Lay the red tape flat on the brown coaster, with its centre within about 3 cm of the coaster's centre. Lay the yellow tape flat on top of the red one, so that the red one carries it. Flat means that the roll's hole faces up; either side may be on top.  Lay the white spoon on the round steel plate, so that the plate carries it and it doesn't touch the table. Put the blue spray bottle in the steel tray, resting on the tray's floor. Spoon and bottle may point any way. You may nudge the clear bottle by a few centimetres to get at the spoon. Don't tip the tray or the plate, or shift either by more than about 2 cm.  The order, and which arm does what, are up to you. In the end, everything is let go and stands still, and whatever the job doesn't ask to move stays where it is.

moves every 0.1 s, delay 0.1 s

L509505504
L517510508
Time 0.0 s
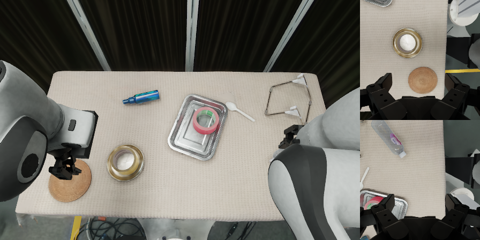C567 R564645278500600498490498401085e553559161 L438644286500600498492498400085e429559170

L528516513500500500494
L538523517499500499494
L543528519498499499490
L544531520498499499495
L544531521497499499492
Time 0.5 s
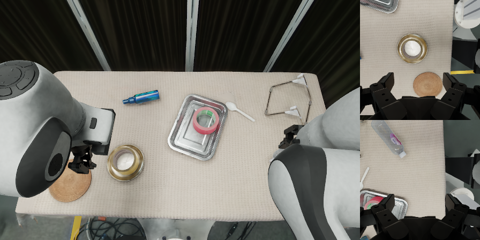C567 R564645278500600498490498401085e553559161 L448649291498600501491501400075e430557176

L544529521497499498500
L544527522497499498492
L544526523497498498500
L544525523498498498492
L545526523498499498500
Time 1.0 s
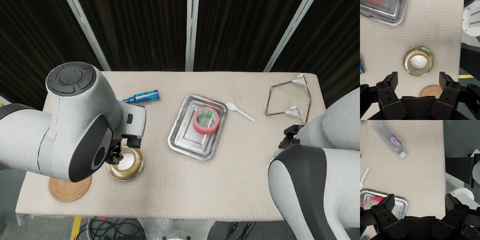C567 R564645278500600498490498401085e553559161 L461657297498600501491501400067e432553187

L545526522498499498492
L545527521497499498500
L545527521497498498492
L545528522497498498500
L545528523497498498492
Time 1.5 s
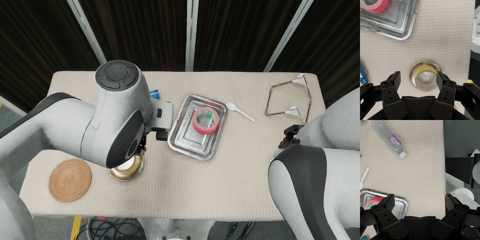C567 R564645278500600498490498401085e553559161 L475664303498600501491501400057e436551202

L544528523
L543528523498499499492
L542528523
L541529524499500501493
L541529524
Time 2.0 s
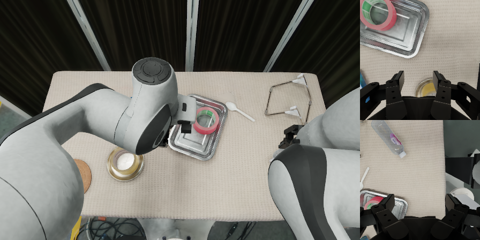C567 R564645278500600498490498401085e553559161 L491673310501600500492500400047e441553219

L541529524499500501494
L542529524
L542529524
L542529524
L541530524
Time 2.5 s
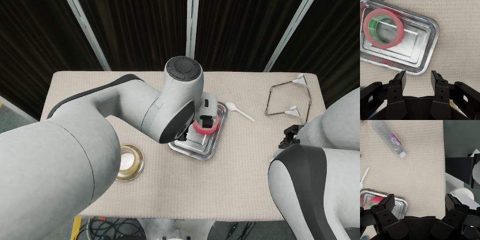C567 R564645278500600498490498401085e553559161 L504680315501600499492499400042e446557232

L541531524
L540533524
L537534523
L528528519
L521529517
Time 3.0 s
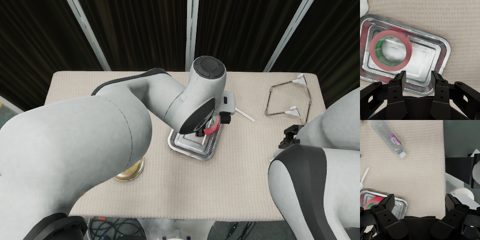C567 R564645278500600498490498401085e553559161 L518688321501600499492499400042e451564244

L516527515
L512526513
L511524511
L509519509
L506517508
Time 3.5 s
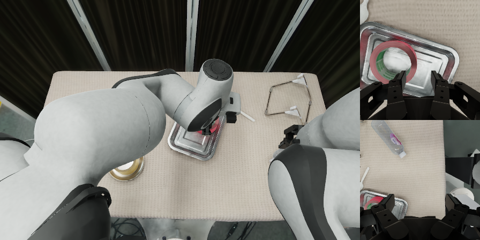C567 R564645278500600498490498401085e553559161 L523696324501600498492498400042e455569251

L504516507
L502516507
L502517506
L502518506
L503518505
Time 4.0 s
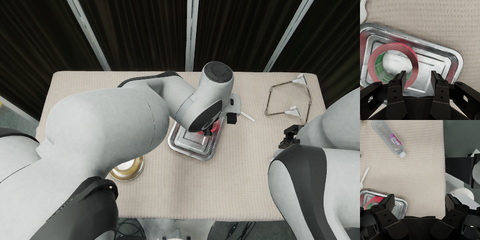C567 R564645278500600498490498401085e553559161 L524699324501600498492498400042e456571253

L503515505
L502512505
L502509506
L502507506
L501507506
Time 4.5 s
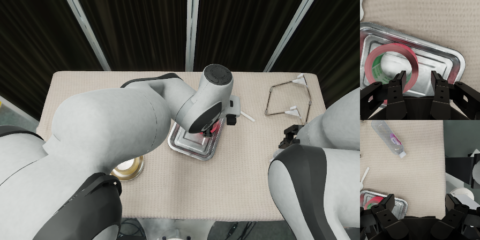C567 R564645278500600498490498401085e553559161 L524701325501600498492498400042e457572255

L501507505
L502507504
L502506502
L502504502
hold
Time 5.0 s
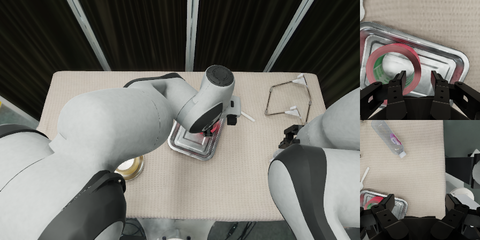C567 R564645278500600498490498401085e553559161 L525703326500600499492499400042e458573255

hold
L499497500
L499497499
L498498498
L498498498
L498498498
L498498498
L498498498
L498498498
L499506498
L500513498
L500520498
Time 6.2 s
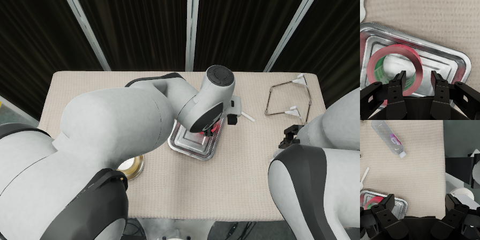C567 R564645278500600498490498401085e553559161 L525704326500600499492499400042e459574256

L501526499
L502526500
L503525501
L504518501
L504512502
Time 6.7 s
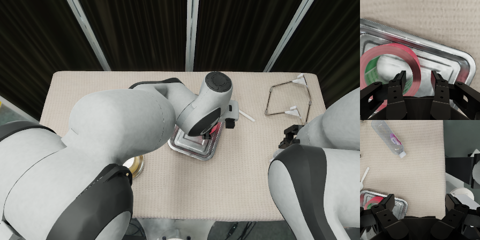C567 R564645278500600498490498401085e553559161 L524710325499600499492499400042e459576258

L504507503
L504505504
L504505504
L503505503
L503505503501500500460
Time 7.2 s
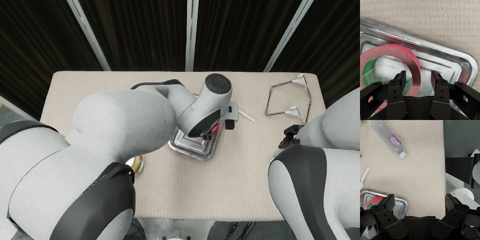C567 R564645278500600498490498401085e553559161 L524711325500600499492499400042e460577258

L502504502501500500460
L501502501501500500460
L501500500500500500473
L500499500500500500486
L500499500500500500485
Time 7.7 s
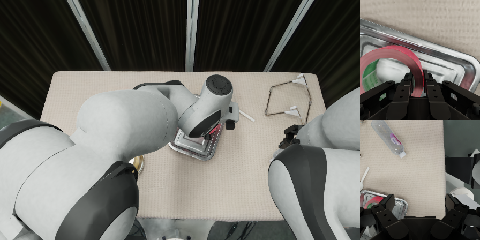C567 R564645278500600498490498401085e553559161 L525712326500600500492500400015e461578259

L500499500500500500485
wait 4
L500490500
L500480500
L500467499
L499456497
L497447495
L496442492
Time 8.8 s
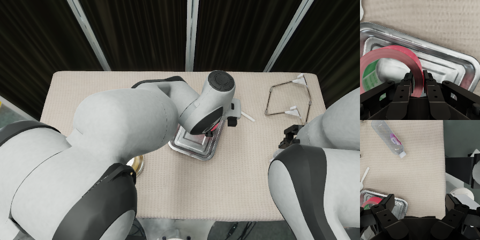C567 R564645278500600498490498401085e553559161 L526707328499600501492501400015e460576257

L495446491
L495452489497500498490
L495467489497500498490
L494480489496500498490
L494490488496501498490
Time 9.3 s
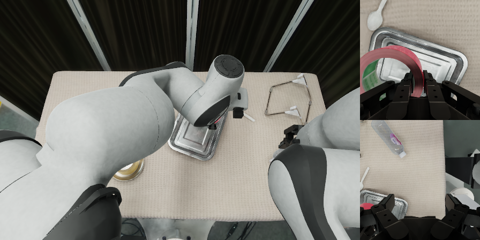C567 R564645278500600498490498401085e553559161 L527692329498600503493503400015e458570252

L494494487496501498490
L495494488496501498490
L496494488496501498490
L495493490497501498490
L495493493
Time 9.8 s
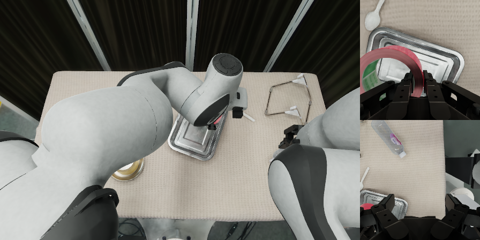C567 R564645278500600498490498401085e553559161 L526692327500600500492500400015e457569251

L496494495
L498496497
L500498498
hold
L502502501
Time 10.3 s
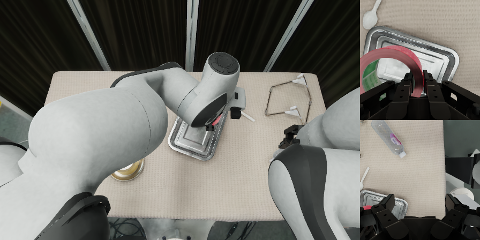C567 R564645278500600498490498401085e553559161 L525689325500600500492500400015e455568249

L501503502
L501502502
L501502502
L501502502
L501502502
L501502502
L501502502
L491502498500496500490
L480502494500492500490
L467502489500486500490
L457500485501481501490
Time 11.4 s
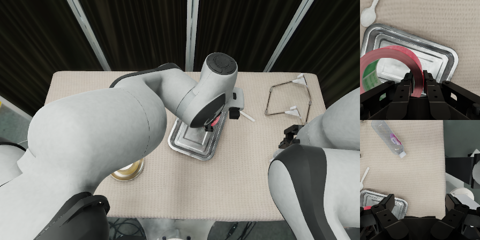C567 R564645278500600498490498401085e553559161 L522691325500600498497498400015e454567248

L451495481502479501490
L449492478502478500490
L449490477503478500490
L449490476503478500490
L449491476503477500490
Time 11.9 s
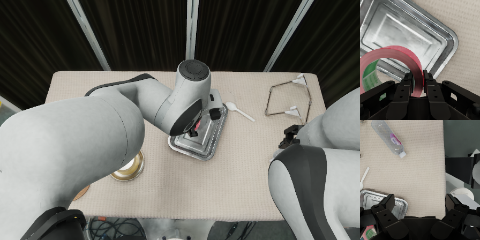C567 R564645278500600498490498401085e553559161 L505692320500600497523497403015e449562242

L450492476503477500490
L451492477503478500490
L451493477503478500490
L452493478503478500490
L452493478503477501490
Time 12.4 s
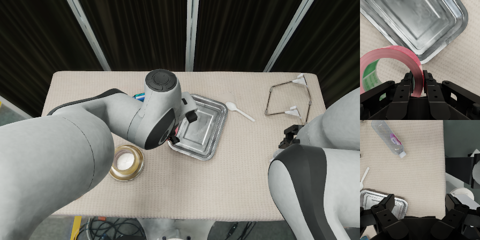C567 R564645278500600498490498401085e553559161 L487692313500600497548497412015e444557233

L452492478503477501490
L453492478503478500490
L453492478503478500490
L453493478503478500490
L452493478503478500490
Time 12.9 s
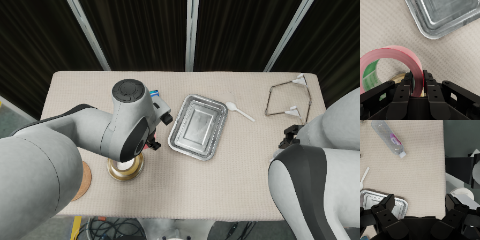C567 R564645278500600498490498401085e553559161 L471692308500600497568498426015e439554225

L453493479503478500490
L453493479503478500490
L454493479503477500490
L454493479503477500490
L455493479503477501490
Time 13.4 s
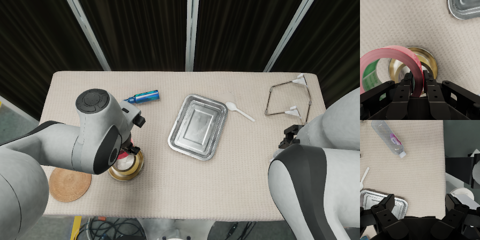C567 R564645278500600498490498401085e553559161 L452691301500600497586498450015e435552217

L455494479503478501490
L455494479503478501490
L454494479503478501490
L453494480503478501490
L453494480504478502490
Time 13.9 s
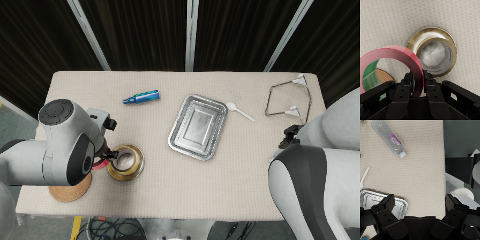C567 R564645278500600498490498401085e553559161 L435691294502600496597498475015e432551210

L453494480503479502490
L454498480503479502490
L454501480503479503490
L456510481503479503490
L459517482502479504490
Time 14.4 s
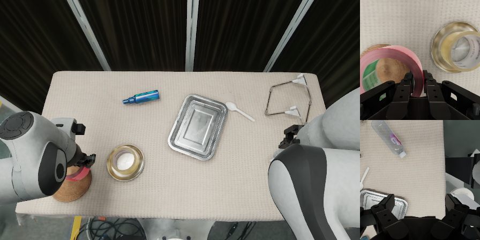C567 R564645278500600498490498401085e553559161 L419692289503600498600497500015e431551205

L472515487501486504490
L480522491500488503490
L487527496500489503490
L489531498500489503490
L491527499499492503490
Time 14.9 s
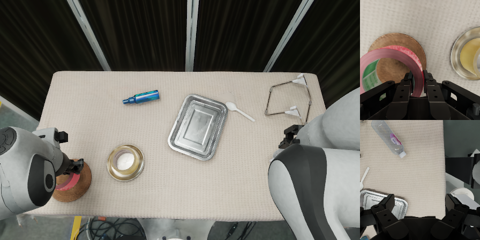C567 R564645278500600498490498401085e553559161 L410698285502600501598498521015e430551209

L493525499499495502490
L494522501499497502490
L495519502500497502490
L496517503500497502490
L496515503
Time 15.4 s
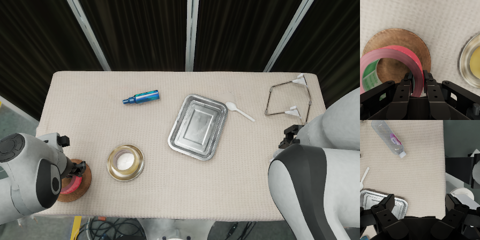C567 R564645278500600498490498401085e553559161 L409705284501600500597499526015e428552217

L496515503
L497514504
L497514504
L497512504
L497509505
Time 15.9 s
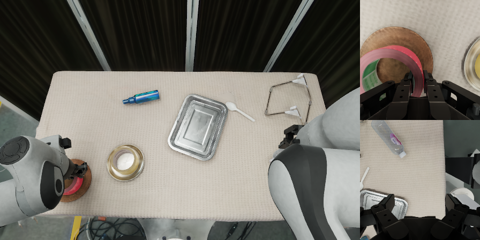C567 R564645278500600498490498401085e553559161 L409708283501600500596499526015e427553222

L498507505
L498505505
L498504505
L498504505
L498504504
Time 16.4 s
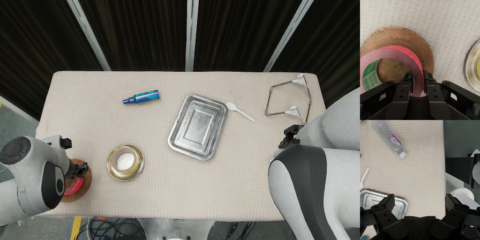C567 R564645278500600498490498401085e553559161 L409709284500600500596500527015e426553224

L499504503
L500503501
L500501501
hold
hold
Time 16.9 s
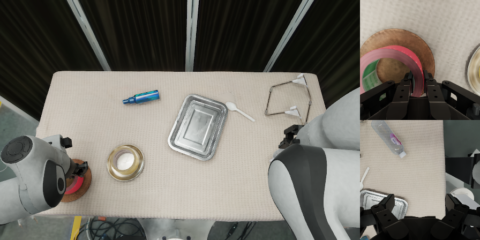C567 R564645278500600498490498401085e553559161 L408710285500600500596500528015e426554226

L501498500
L501498499
L501498499
L501498499
L500498499
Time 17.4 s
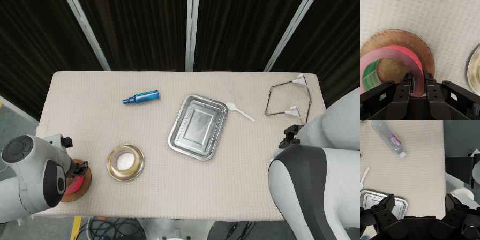C567 R564645278500600498490498401085e553559161 L409710285500600500596500527015e426554226

L500498499
L500498499500500500527
L500499499500500500527
L500499499500500500527
L500498499500500500519
L500498499500500500507
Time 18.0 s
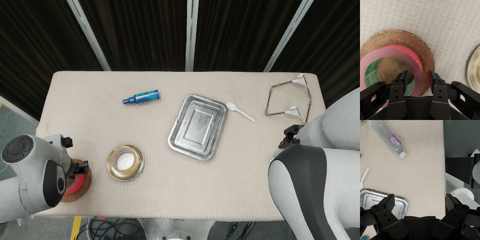C567 R564645278500600498490498401085e553559161 L409710285500600500596500527041e426554226

L500498499
L500488499
L500478499
L502465499
L503456499
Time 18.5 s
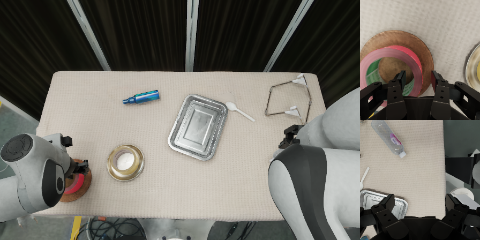C567 R564645278500600498490498401085e553559161 L409708285500600500596500527042e427553223

L511454501
L519456503
L531467506
L540477508
L546489509
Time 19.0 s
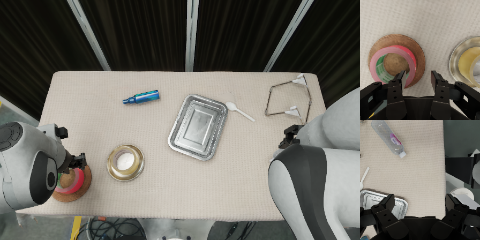C567 R564645278500600498490498401085e553559161 L414692288499600501596501527042e431551205

L549497510
L550503511498500497500
L548505512498499497500
L538506510498499496500
L533511510498499496500
